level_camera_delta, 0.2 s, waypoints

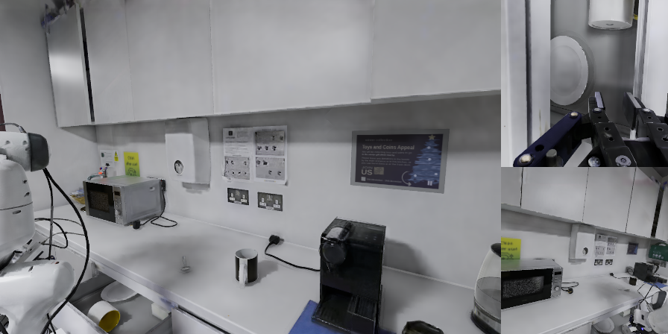R -778 565 910, 51 77 38, -41 61 -68, 27. Camera 551, 0 13 99, 100 2 0

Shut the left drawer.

R475504472511500499499
